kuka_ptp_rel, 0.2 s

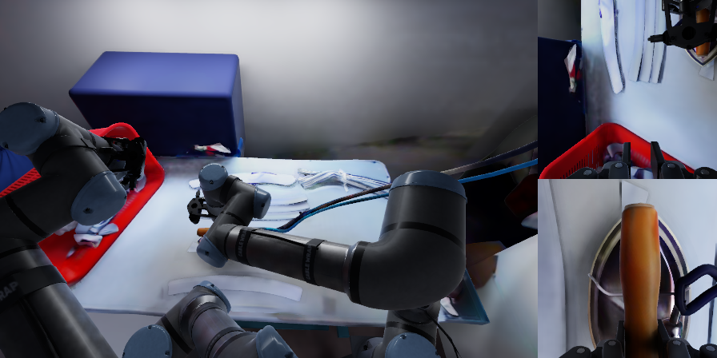R joints -24 -111 -96 -64 90 -26, 367 181 129, -1 0 -100, 100 3 -1, 28. L joints -43 -54 -108 -87 70 133, 374 382 438, 47 0 -88, -88 0 -47, 20. Camera -47 31 953, 62 1 -78, 3 -100 1

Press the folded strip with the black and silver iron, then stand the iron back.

R: PTP_REL {A1 0.43, A2 -1.30, A3 1.66, A4 -0.36, A5 0.00, A6 0.44}
R: GRIP(0.0)
L: GRIP(19.7)
